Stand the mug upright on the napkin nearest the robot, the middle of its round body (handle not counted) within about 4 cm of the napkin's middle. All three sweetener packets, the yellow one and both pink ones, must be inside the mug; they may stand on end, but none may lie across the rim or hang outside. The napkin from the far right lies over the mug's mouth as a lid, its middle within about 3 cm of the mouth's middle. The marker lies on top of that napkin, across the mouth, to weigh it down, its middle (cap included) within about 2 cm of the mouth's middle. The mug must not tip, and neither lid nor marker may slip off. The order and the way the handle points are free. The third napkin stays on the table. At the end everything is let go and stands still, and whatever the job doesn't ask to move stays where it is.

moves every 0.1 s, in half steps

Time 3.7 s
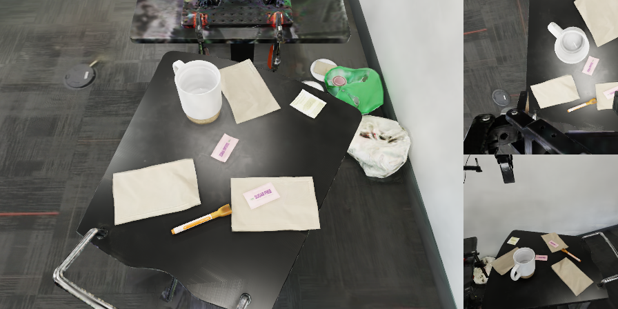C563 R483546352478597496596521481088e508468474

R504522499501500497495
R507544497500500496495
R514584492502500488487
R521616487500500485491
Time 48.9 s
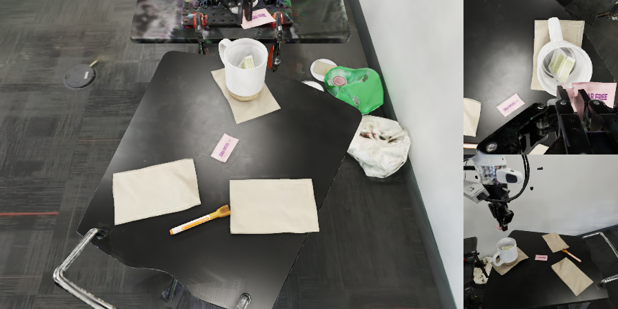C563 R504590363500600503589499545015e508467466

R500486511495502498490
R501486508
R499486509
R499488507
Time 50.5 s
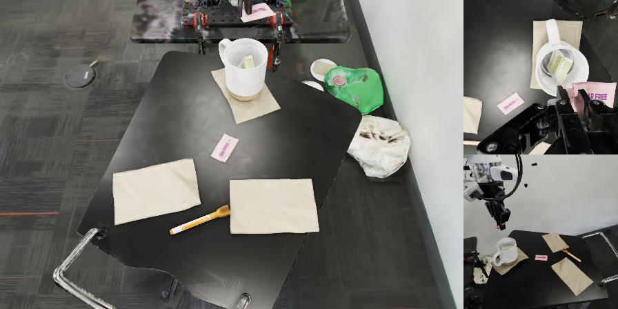C563 R504589365500600500590500545015e508467470

R485536484
R485562484
R489584489
R499598496
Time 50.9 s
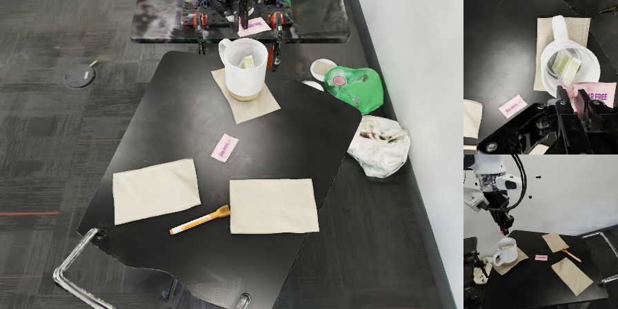C563 R502596363501600500590499544015e507467462

R508606503
R513604506
R518602508
R516590507
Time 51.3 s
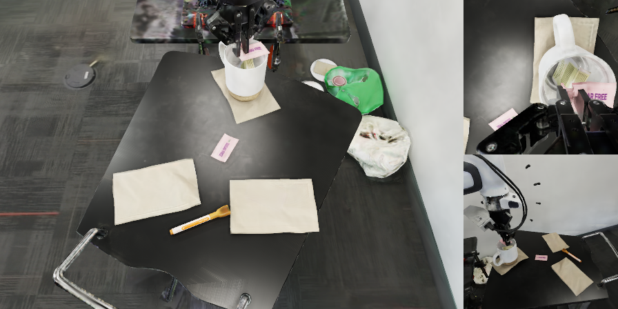C563 R504611363501600500589499545014e506467450

R511582506
R507554506
R503530503
R503510501
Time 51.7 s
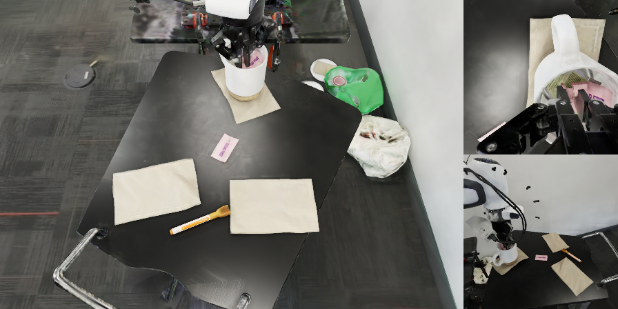C563 R505620364502600501589498545014e505468441

hold
R502496499
R502496499
R502496499
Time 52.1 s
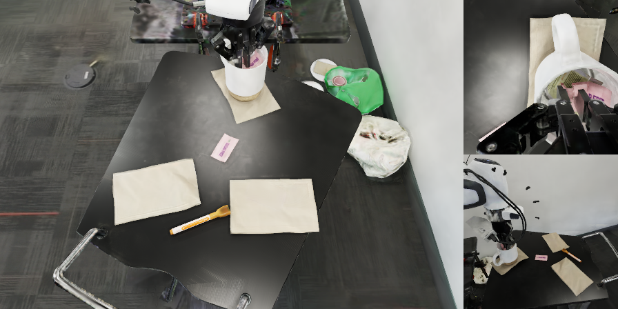C563 R505620364501600501589499545014e505468440

R503496501
R503496501
R503496501
hold
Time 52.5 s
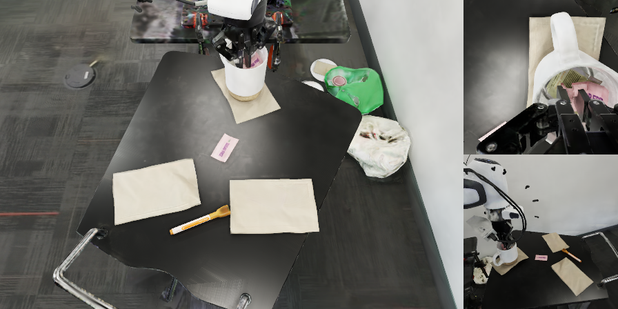C563 R505620364501600501590499544014e505468440

hold
R498498501
R497498503
R497498503
R497500503
R500500504
R500500504
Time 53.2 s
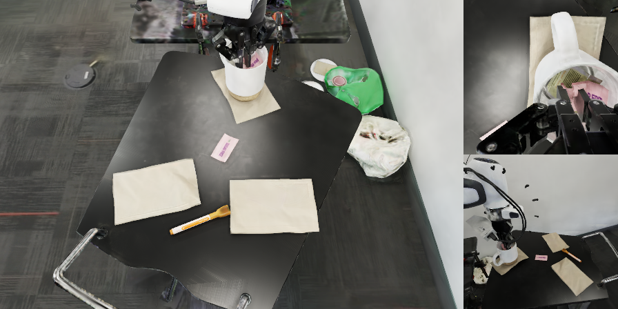C563 R505620364501600500590499544014e505468441

hold
hold
hold
hold
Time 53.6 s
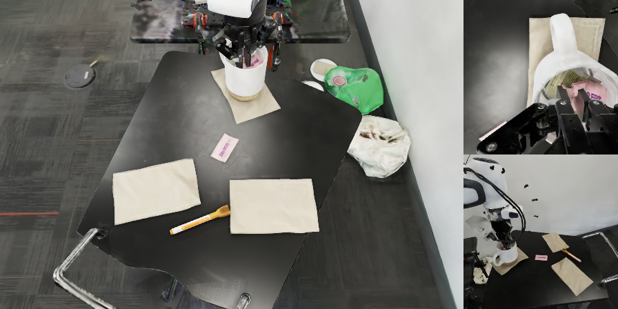C563 R505620364501600500590499544014e505468441

hold
hold
R500500500500500500514
R500500500500500500510
R500500500500500500510
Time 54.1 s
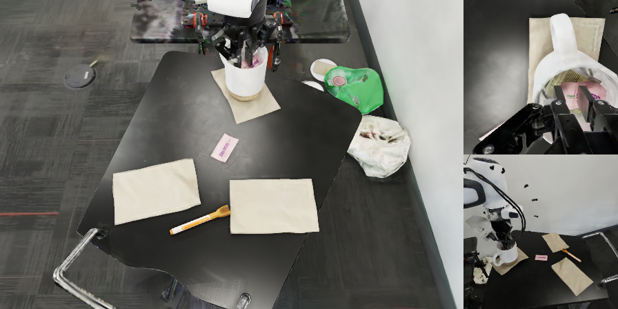C563 R505620364501600500590499544024e505468441

hold
hold
hold
hold
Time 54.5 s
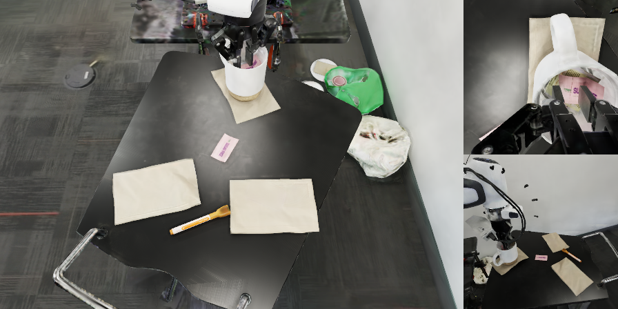C563 R505620364501600500590499544024e505468441

hold
hold
hold
hold
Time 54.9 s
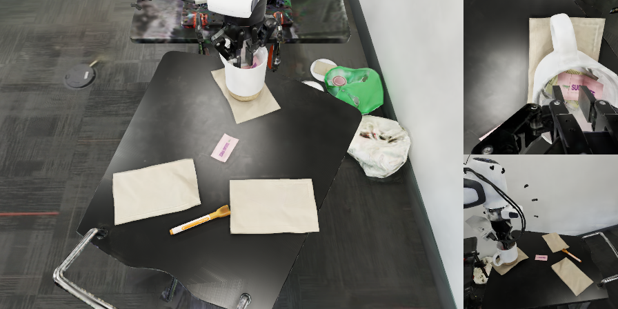C563 R505620364501600500590499544024e505468441

R500472500
R500444500
R499406492501498502500
R498374484
